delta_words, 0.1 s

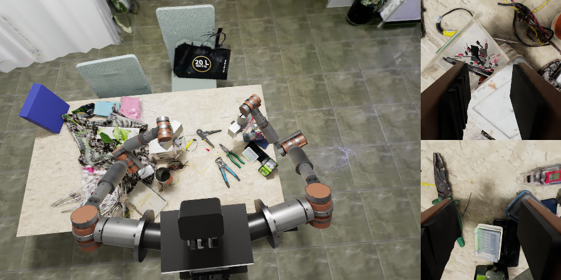R 153 1184 466, 0 100 0, 72 0 70, 40. L -212 1123 384, 1 100 0, -57 0 -82, 27. Camera 1348, -1 94 33, 100 1 0

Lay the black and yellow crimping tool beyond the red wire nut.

R right 5 away 1 tipaway 0 open 1 L right 2 up 3 away 2 tipaway 0 open 1
